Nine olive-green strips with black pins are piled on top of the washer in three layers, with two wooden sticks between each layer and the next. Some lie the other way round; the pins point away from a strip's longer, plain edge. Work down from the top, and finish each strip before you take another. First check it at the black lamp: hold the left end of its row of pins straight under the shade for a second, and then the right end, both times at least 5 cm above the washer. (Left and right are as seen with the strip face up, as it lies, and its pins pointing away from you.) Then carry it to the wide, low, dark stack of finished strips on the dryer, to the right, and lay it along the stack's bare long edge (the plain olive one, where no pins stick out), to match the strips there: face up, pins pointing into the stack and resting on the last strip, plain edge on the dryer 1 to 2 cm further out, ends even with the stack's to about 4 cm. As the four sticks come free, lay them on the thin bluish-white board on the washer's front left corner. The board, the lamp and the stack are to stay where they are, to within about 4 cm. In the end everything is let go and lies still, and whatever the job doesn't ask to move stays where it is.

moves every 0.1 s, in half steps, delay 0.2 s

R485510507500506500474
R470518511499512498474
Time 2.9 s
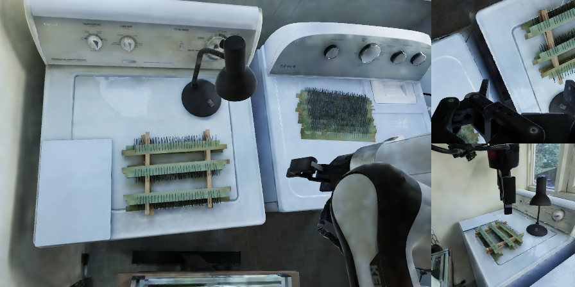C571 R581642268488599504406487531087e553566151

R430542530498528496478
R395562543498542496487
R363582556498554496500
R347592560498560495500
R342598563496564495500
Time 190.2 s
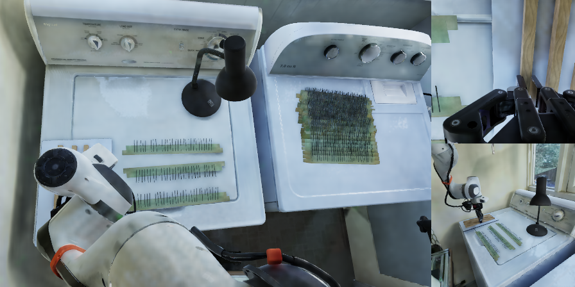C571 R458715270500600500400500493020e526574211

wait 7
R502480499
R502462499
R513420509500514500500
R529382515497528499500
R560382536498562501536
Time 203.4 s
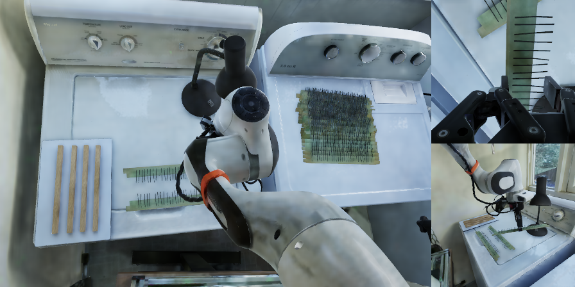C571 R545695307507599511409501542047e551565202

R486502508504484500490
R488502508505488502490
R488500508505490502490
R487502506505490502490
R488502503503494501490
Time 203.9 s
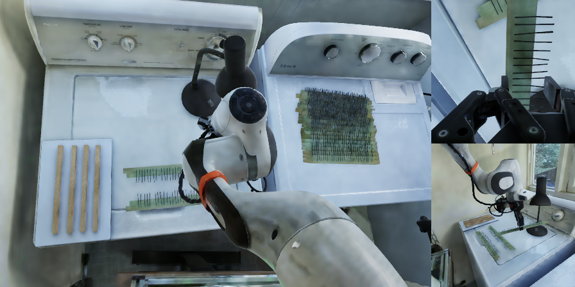C571 R543694309506599514406501534047e551565202

R490502498
R494502496
R498500496
hold
hold
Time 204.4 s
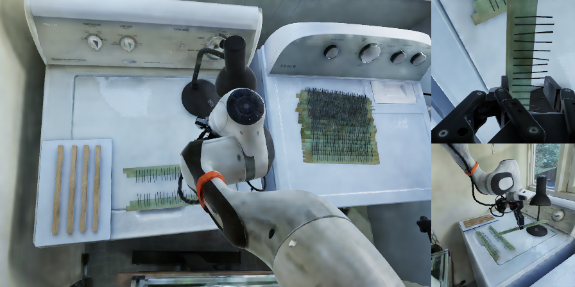C571 R542695309506599515405501531047e551565203

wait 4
R518500496499504503490
R536500492497510503490
R583502484495520502490
R622504478491530504490
R660506469489538505490
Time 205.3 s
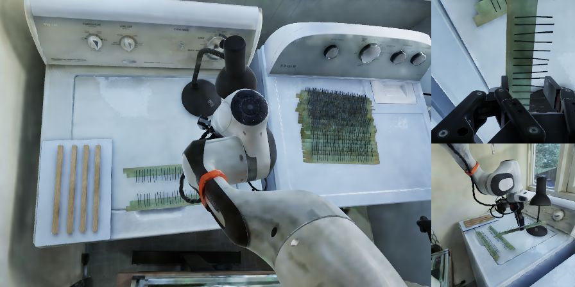C571 R546695309505599514406500535047e552565203

R678506466488544508490
R684508465489548509490
R684510469490550511490
R681512477492550512490
R681516488494550511490
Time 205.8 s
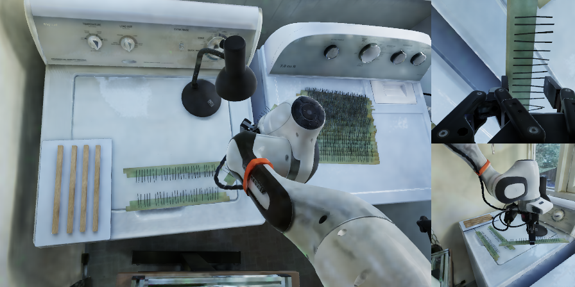C571 R579697303503600509421497561047e557565203

R684520498497552512490
R686524503499552512490
R688526507500552511490
R689528509500552511490
R689530511503554512490
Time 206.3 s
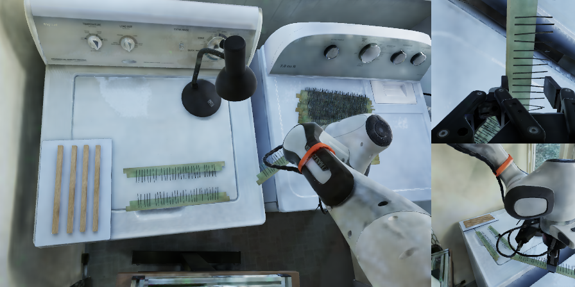C571 R615699299499599512447490584047e565568209

R691530514505554511490
R685530515504550509490
R677530516504548509490
R650528520504540509490
R628528521503536507490
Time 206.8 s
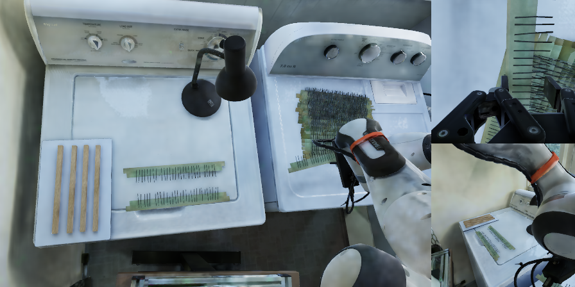C571 R650702298500598518480482596047e575575219

R593524521503526507490
R566520520501520506490
R537514518499514507490
R517510519498510505490
R507508516498506505490
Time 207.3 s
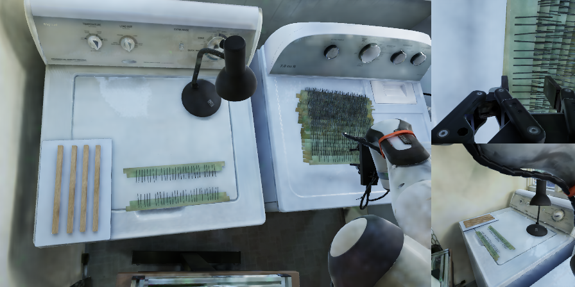C571 R668705298502598522495479598047e582582225

R501506513498506505490
R500506511498506505490
R500506511496506506490
R502506510498504505490
R502506505
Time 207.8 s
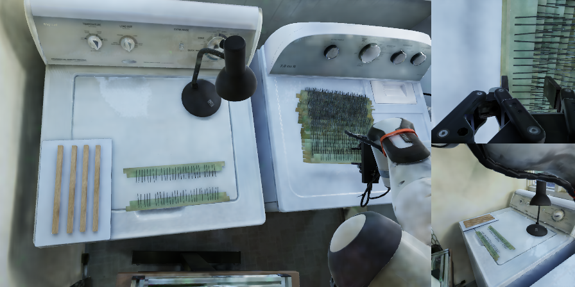C571 R669705299501598521498479598047e583584226

R503506501
R502502499
hold
hold
hold
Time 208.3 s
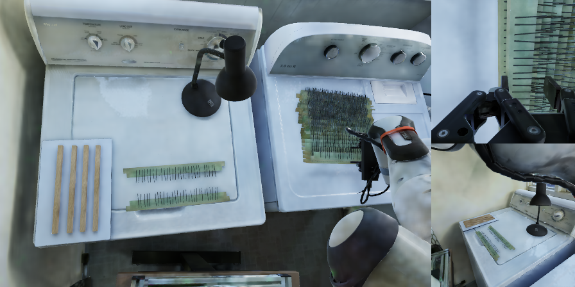C571 R669706300500598521499479598047e584585227

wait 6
R499506492
R498512486
R499528478
R498542472
R498550477
R501552484
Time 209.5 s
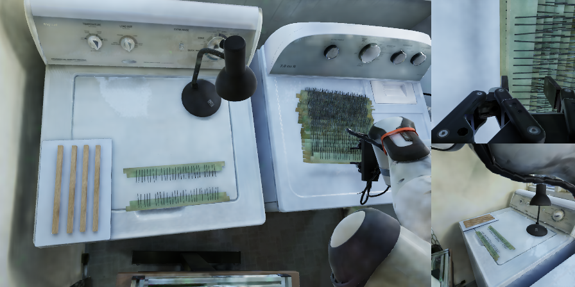C571 R669708298498598520500480598047e585585227

R503548492503496497490
R504542498503496497490
R505534502505496496490
R508526503504498494490
R508518503504498494490
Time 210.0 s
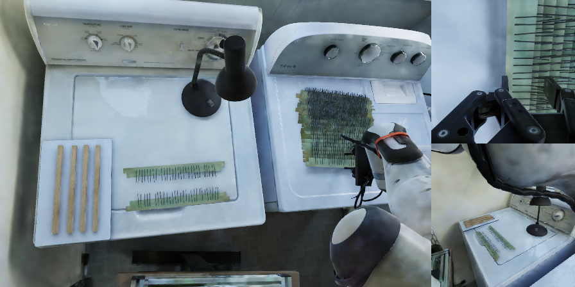C571 R668715296497598519500481598047e587587228

R508512503505498496490
R508510503505498496490
R508510503505498496490
R508510503505498496490
R505510502
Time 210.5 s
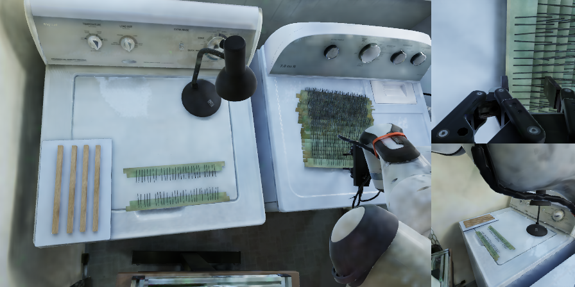C571 R668716296498598519500481598047e587588229

R502508499
R499504498
hold
hold
R498496501
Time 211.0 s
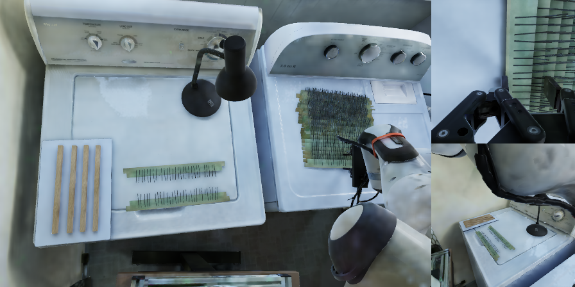C571 R669717296500598521499479598047e587589229

R498496501
R498496501
R498496501
R498496501
R498496501
R498496501
R498496501500500500515
R497496499500500500515
R499498498500500500515
R499498498500500500513
hold
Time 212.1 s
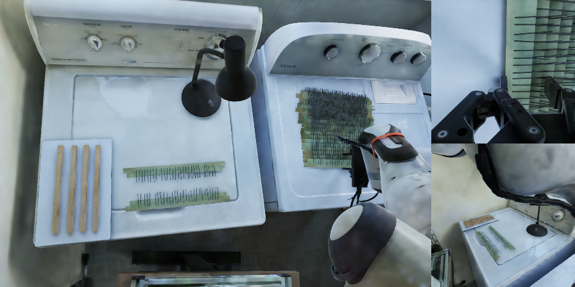C571 R669717297500598521499479598058e587588229

hold
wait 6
R500480500
R500462500
R482420495498490501500
R464386488497480503500
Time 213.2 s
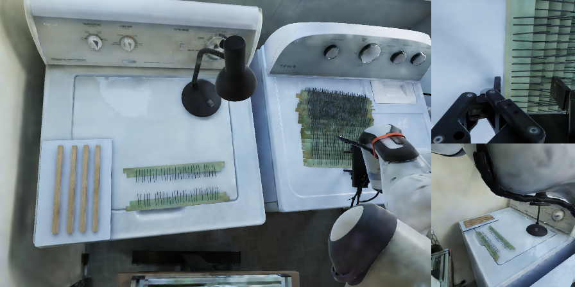C571 R670716297500598521499479598062e586586227

R416382474494454505500
R377390461492432506500
R345420449490414507500
R331444443490404507500
R326462441489400505500
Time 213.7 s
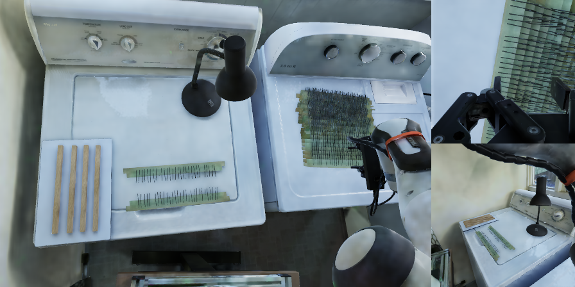C571 R657697295493598519471480594062e579577218

R328472440488398503500
R332472440489398500500
R335472441488396499500
R339470441489396496500
R342468442489398496500
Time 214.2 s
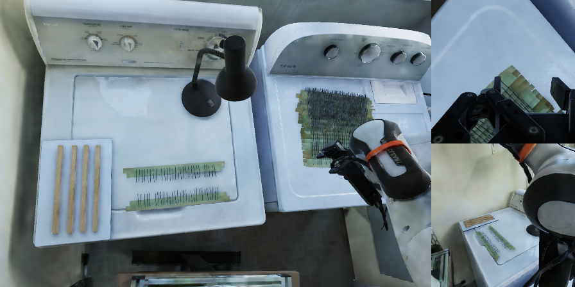C571 R624692287482598505421483559062e569567204

R346466440491398495500
R348466441490398493500
R352466444491398491500
R355468447493398490500
R359474456497396488500
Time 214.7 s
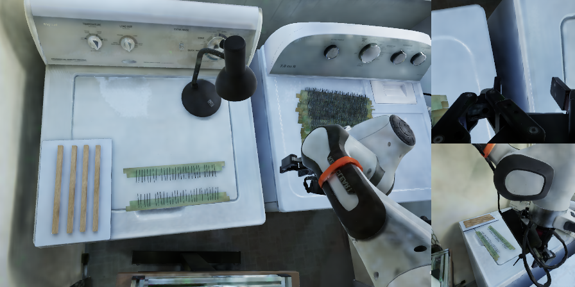C571 R591688278486598488401485498062e560563191

R363482465500394489500
R370496480506390489500
R374506493508388490500
R382522516515388493500
R387534532518388496500
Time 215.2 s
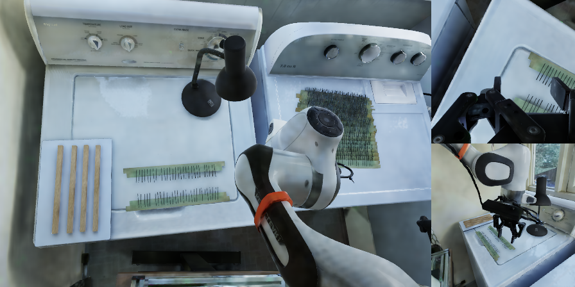C571 R561686272500599484425489435062e555561181

R398546546521394502500
R407554556520398504500
R425554558516412506500
R436552558512424508500
R453542552507444506500
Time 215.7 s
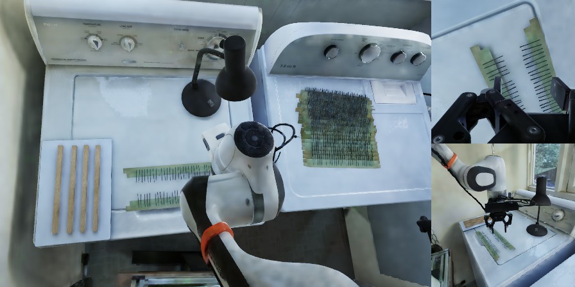C571 R539694277504600498482499402062e553561181

R463532545505460506500
R477520537502476504500
R484508533502488504500
R491502533
R493500532
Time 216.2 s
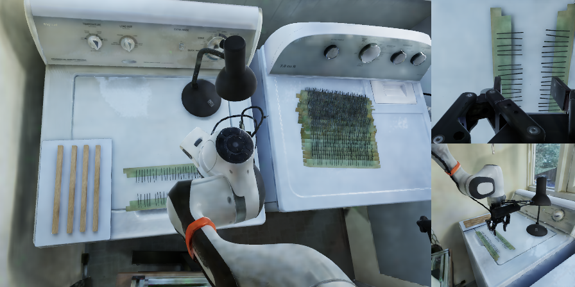C571 R533700280501600501509501400062e552562188

R492500530
R494500529
R494502525
R497502517
R498502510
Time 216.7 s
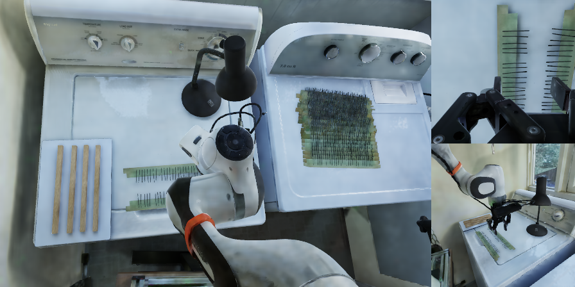C571 R533700283500600502509502400062e551562190

hold
hold
hold
R500498496
R500498496
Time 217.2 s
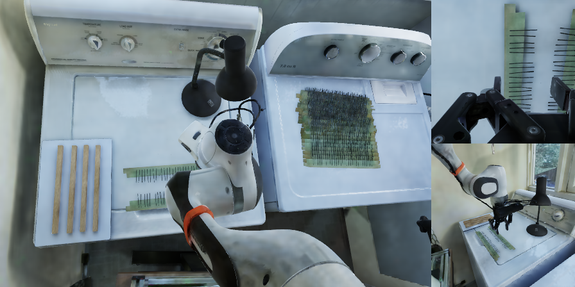C571 R532700284500600502510502400062e550563192

R501498497
R501498497
R501498497
R501498497
R501498497
R485504496
R471510494
R440526494
R417540492
R411558492499502498500
R416568494
R440574499
R461574507
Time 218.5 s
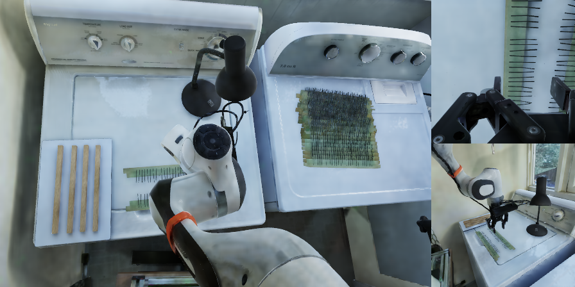C571 R519705282499600503512503401062e548564196

R479568512
R489560514
R492546512
R494536511
R494522511
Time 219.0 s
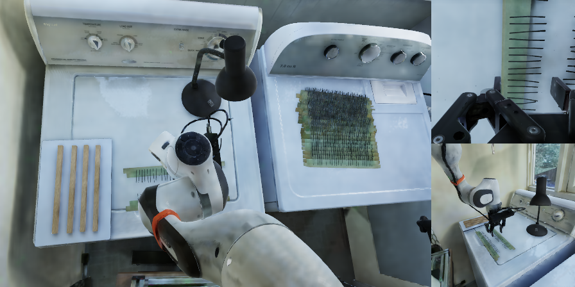C571 R515716281499600502511502401062e545566205

R496514511
R495510509
R497508508
R497508508
R497508508
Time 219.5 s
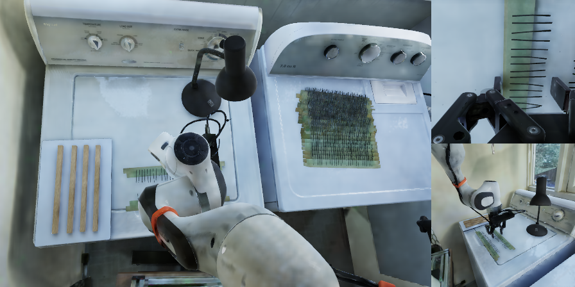C571 R515718282499600502511502401062e544568208

R496508506499502498475
R497506503499500498475
R499504503500500500479
R502504499497500499489
R503504497497500499490
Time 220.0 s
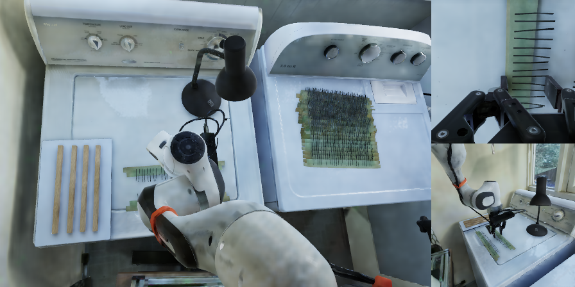C571 R514718283500600502511502401047e543568209

R503504497497500499490
R505504496497500499490
R505504496
R505504496
R505504496
R505504496
R505504496
R505504496
R505506496
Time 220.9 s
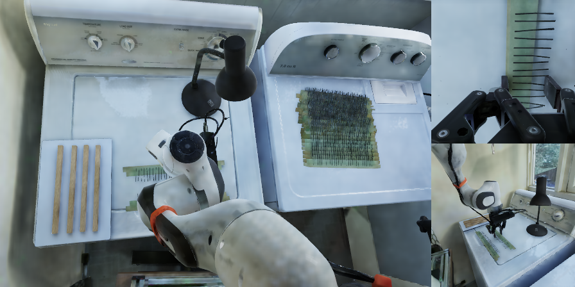C571 R514718283500600502510502401047e543568209

R505506496
R505506496
R505506496
R505506496
R505506496
R505506496
R505506496
R505506496
R505506496
R505506496
R505486496
R505468496
R508418494498498496490
R512368492501494493490
R538322487506482480490
R563294480510470465490
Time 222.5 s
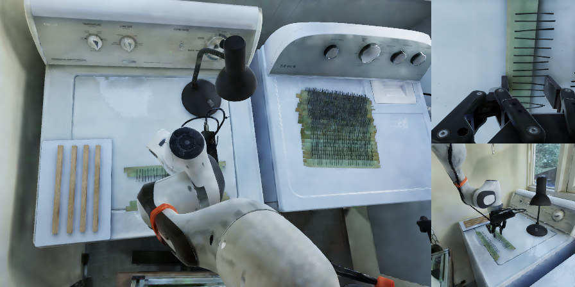C571 R515714283503600499510498401047e545567205

R573324522516446462490
R572366566517428466490
R550428611512418479490
R533476636506416489490
R514502638501426497490
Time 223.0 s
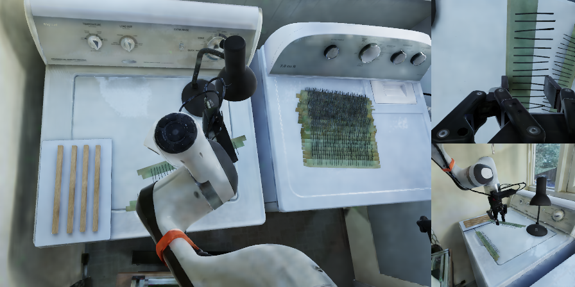C571 R527687290523597511542500409047e549563191

R503516633500436500490
R493514606499450503490
R489506582501462502490
R487494554503474503490
R484486533504484505490
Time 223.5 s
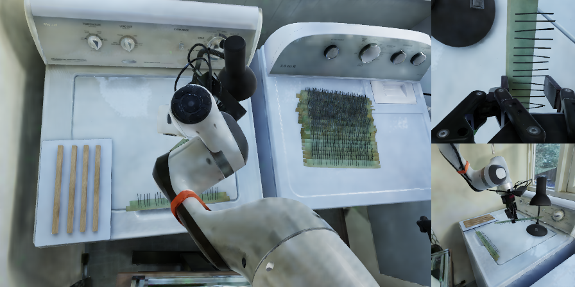C571 R531690310520596517571497430047e548565202

R487482519504488505490
R488480512504492505490
R487480510504492505490
R489480509504494505490
R490482507504494505490
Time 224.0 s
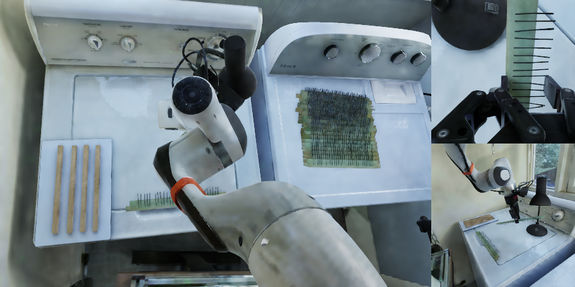C571 R530691313520596518574497433047e547566205

R492486501
R494488496
R494492492
R496494491
R498500490
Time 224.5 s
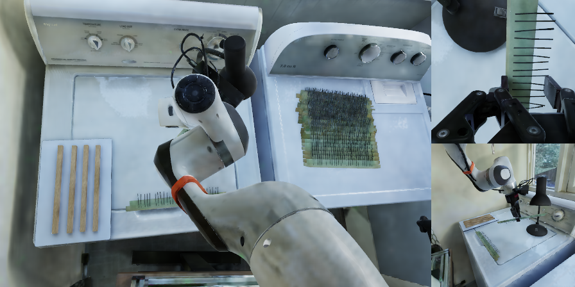C571 R529689315517596520576500435047e548566205

R502502490
R503504492
R502502495
hold
hold
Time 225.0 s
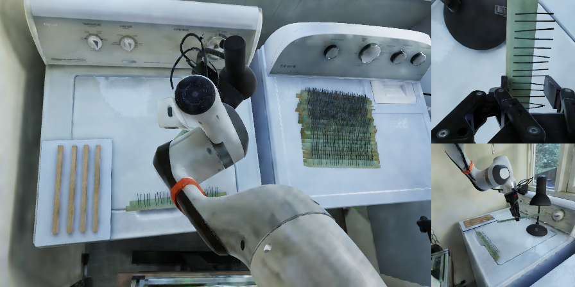C571 R529689314517596520576500435047e548566204

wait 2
R502498486501510497490
R506496471503518497490
R517490435506538493490
R529484404508556490490
R552480382504578489490
R569476372502592495490
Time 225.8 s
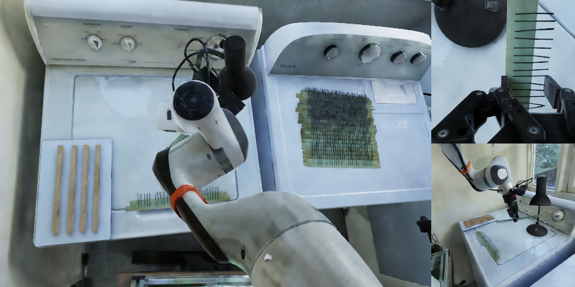C571 R530689308520596518566500425047e548565200

R590478398498602505490
R601484423498608519490
R611492469498610529490
R616500504499610538490
R610508544504608538490
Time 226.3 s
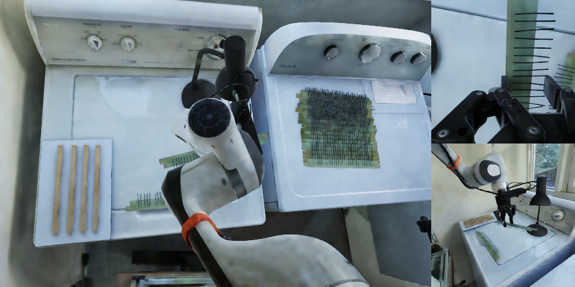C571 R544686290519598503511501401047e552562189

R600512575508608538490
R581516606511600530490
R567524623510594522490
R550526620508580514490
R538528612504568509490
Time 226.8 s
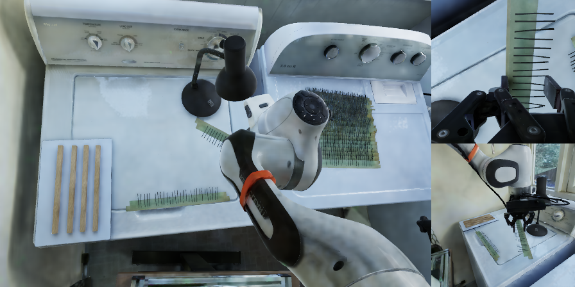C571 R562686299494600505448501415047e556563193

R528524591502552504490
R522520573501540502490
R518516553500526500490
R515512537499516498490
R512510527499510498490
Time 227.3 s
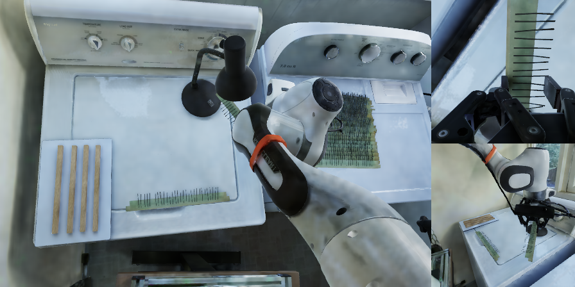C571 R566689312491599510425500434047e556565203

R512510521499508498490
R511510519499506498490
R511510519497506499490
R510510517
R506508513
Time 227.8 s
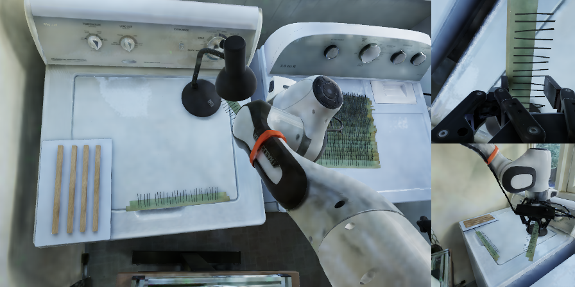C571 R567689314491599511423500437047e556566205

R501504506
hold
R497498497
R498496495
R499496494
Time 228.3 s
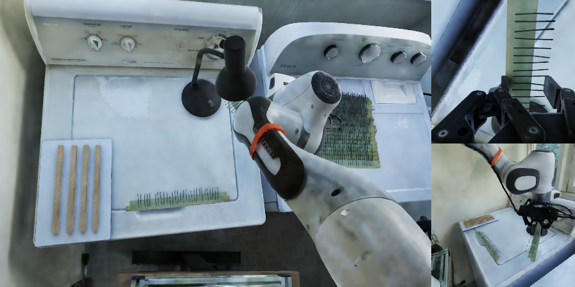C571 R567691316492599510422500438047e556567208

R501496493
R501496493
R500496496
R500496496
R500496496
R501496497
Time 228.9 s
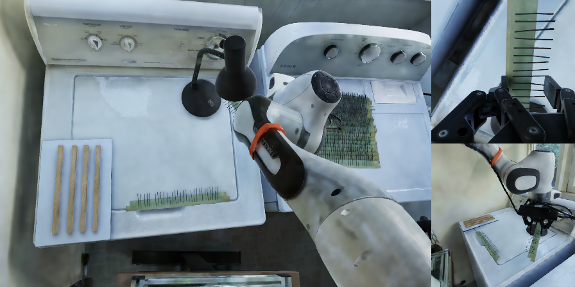C571 R567691316491599510422499438047e556567208

R501496497
R501496497
hold
hold
hold
hold
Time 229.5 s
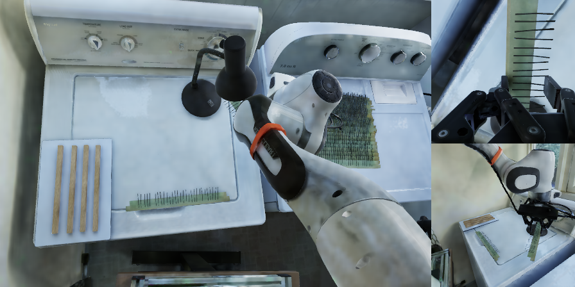C571 R567690316491599510422499438047e556567207

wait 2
R517506494499512498490
R533508491499522498490
R577514485499548498490
R614520479498568496490
R647526475497588497490
R662530475497600497490
